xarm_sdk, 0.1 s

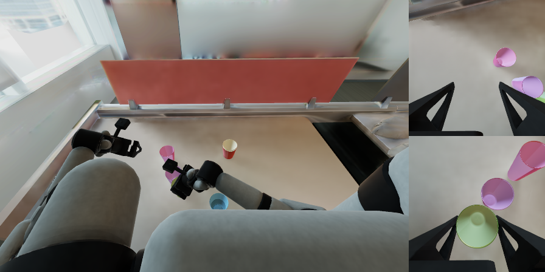R 368 172 103, 21 53 -82, 93 -38 -1, 74. L 499 394 183, 55 -15 -82, -26 -97 0, 89. Base. Camera 62 59 706, 70 1 -72, 1 -100 -1
right.set_servo_cartesian([367.5, 171.6, 103.0, -179.5, -34.6, 67.4])
right.set_gripper_position(700)
left.set_servo_cartesian([498.8, 393.8, 182.6, 179.9, -35.1, -15.0])
left.set_gripper_position(840)
base.move(0.0, 0.0, 0.0)

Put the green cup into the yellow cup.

right.set_servo_cartesian([391.3, 151.5, 131.5, -179.3, -35.3, 67.4])
right.set_gripper_position(582)
left.set_servo_cartesian([498.9, 393.6, 182.6, 180.0, -35.1, -15.0])
base.move(-0.1, 0.0, 0.0)
